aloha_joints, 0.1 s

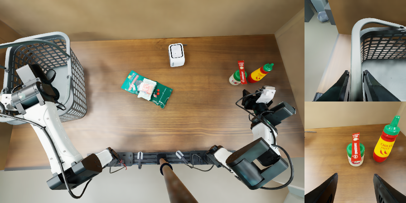R joints -52 80 35 9 -41 -23, 310 -461 151, 90 -7 -44, -8 -100 -1, 60. L joints 29 83 95 -82 -48 -62, 184 500 329, -15 76 -63, 98 18 -1, 20. Camera 43 34 905, 29 1 -96, -2 -100 -2
[0.505, 1.445, 1.654, -1.424, -0.843, -1.089, 0.19, -0.903, 1.396, 0.619, 0.157, -0.723, -0.408, 0.59]

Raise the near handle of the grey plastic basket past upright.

[0.492, 1.545, 1.836, -1.548, -0.883, -1.113, 0.15, -0.903, 1.396, 0.619, 0.157, -0.723, -0.408, 0.59]
